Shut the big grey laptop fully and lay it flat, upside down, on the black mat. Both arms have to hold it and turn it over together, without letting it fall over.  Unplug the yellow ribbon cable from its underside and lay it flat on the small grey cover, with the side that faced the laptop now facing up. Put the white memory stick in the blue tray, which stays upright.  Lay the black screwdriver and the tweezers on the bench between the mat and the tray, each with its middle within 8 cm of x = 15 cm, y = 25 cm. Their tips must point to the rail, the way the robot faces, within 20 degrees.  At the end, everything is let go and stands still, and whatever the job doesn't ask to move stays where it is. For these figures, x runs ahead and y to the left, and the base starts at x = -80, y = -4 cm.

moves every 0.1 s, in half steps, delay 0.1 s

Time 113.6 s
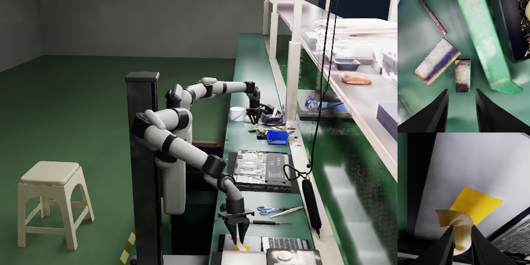C520 R530700536508594467597500525018e454620591 L581702829505600497451500413029e507636778

R508512506 L496518502
R508512506 L498516502
R508514506 L498520500
R510512506 L498518500
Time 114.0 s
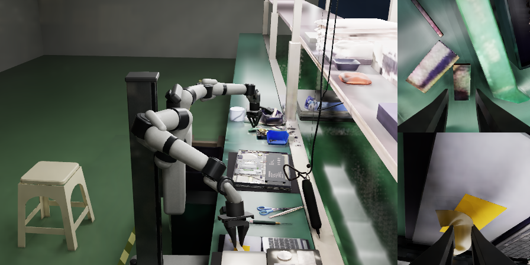C520 R530702536508594467597500525018e455620591 L581705829505600498452500413029e508637778

R510512506 L500518498
R508514506 L500518498
R508510506 L500514498
R508506506 L498508498
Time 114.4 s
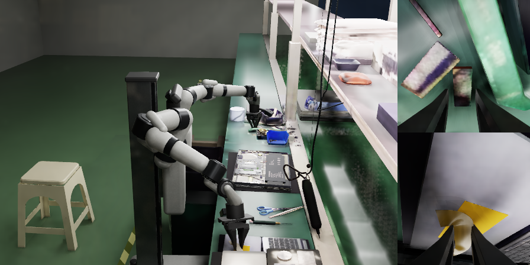C520 R530704536508594467597501525018e455620591 L581707830505600498452500412029e508638778

R508502506 L500504498
R508502506
R508502506
R508502506
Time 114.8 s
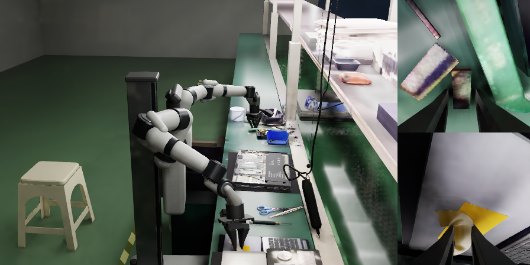C520 R530704536508594467597500525018e455620591 L581708829505600497452500412029e508638779

R508502506
R506502506
R504500502
R502500500
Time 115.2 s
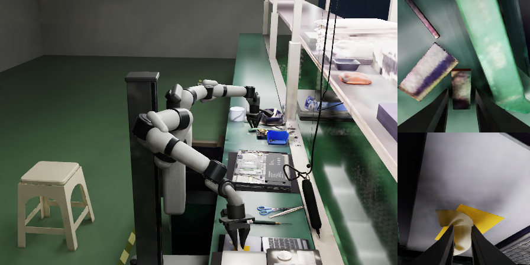C520 R531704537509594467597500525018e456620591 L581708829504600497452500412029e508638779

hold
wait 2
R500500500500502500514 L500500500502500500481
R500500500500502500508 L500500502502500500481
R498484500 L502500502500502498492
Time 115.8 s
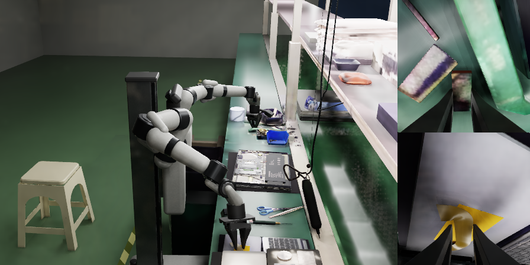C520 R531704537509594467597500525027e456620591 L581708829505600498451500413018e508639779

R498470500 L500500502500500500493
R500444502500498500500 L498492502500500500493
R500424502498496498500 L498482502500500500493
R498436500 L500480500
